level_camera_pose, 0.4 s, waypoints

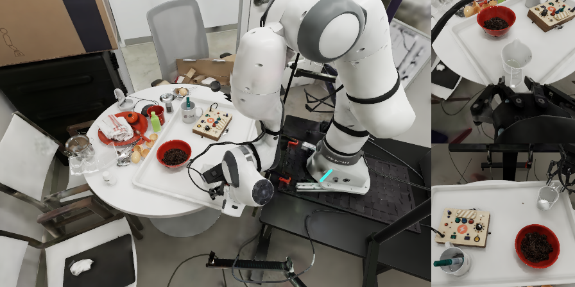R 9 813 472, -35 79 51, 82 0 57, 57. Camera 879, 0 75 66, 100 0 0
R502703368465579551582500557057

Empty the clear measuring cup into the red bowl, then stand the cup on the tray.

R502702368465579551582500557056
